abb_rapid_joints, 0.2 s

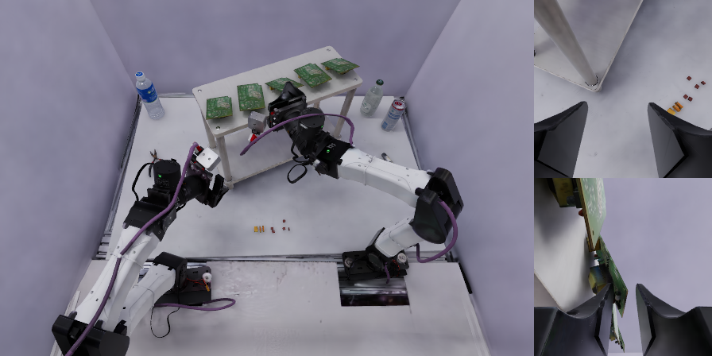R joints 45 84 65 21 24 -89, 395 -55 374, 94 34 3, -3 -2 100, 22. L joints -23 42 40 -26 22 11, 218 155 217, 62 -66 -43, -73 -69 1, 60. Camera -204 70 941, 50 -7 -86, -10 -99 1
T_ROB_R: MoveAbsJ [44.5,84.5,65.0,20.8,24.4,-89.4], vmax, fine, tool0;
T_ROB_R: g_MoveTo 22.0;
T_ROB_L: MoveAbsJ [-23.3,41.6,39.6,-25.7,21.8,11.3], vmax, fine, tool0;
T_ROB_L: g_MoveTo 59.5;

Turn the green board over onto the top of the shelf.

T_ROB_R: MoveAbsJ [44.9,83.9,62.5,19.5,25.1,-89.2], vmax, fine, tool0;
T_ROB_R: g_MoveTo 30.1;
T_ROB_L: g_MoveTo 60.2;
